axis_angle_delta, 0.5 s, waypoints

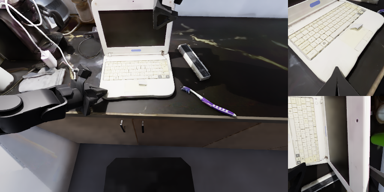R 642 -16 195, 24 28 -93, 97 -4 24, 100. L 454 165 32, 56 -61 -56, -74 -67 0, 0. Base. Camera 218 26 407, 50 0 -86, -1 -100 -1

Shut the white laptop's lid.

right position: -6.0 0.0 0.2; rotation: -0.76 0.65 -0.09 5.1
left position: 0.0 0.0 -0.4; rotation: 0.03 0.46 -0.89 0.7
base: 0.0 0.0 0.0
